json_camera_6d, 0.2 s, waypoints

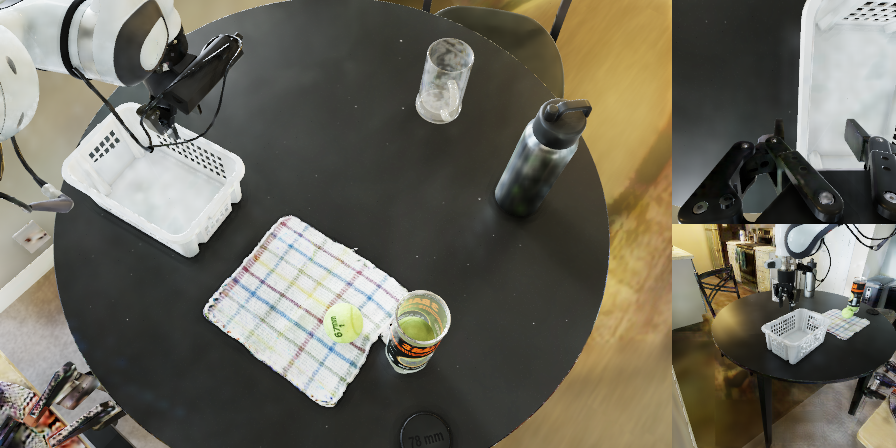R -264 -179 976, -1 45 89, -51 76 -39, 59. Camera 950, 0 -45 -89
{"arm": {"position": [-0.264, -0.179, 0.976], "rotation": [0.858, 0.461, -0.226, -0.513, 0.763, -0.394], "gripper": 0.059}}

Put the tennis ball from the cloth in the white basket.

{"arm": {"position": [-0.240, -0.150, 0.963], "rotation": [0.733, 0.607, -0.306, -0.680, 0.655, -0.330], "gripper": 0.088}}
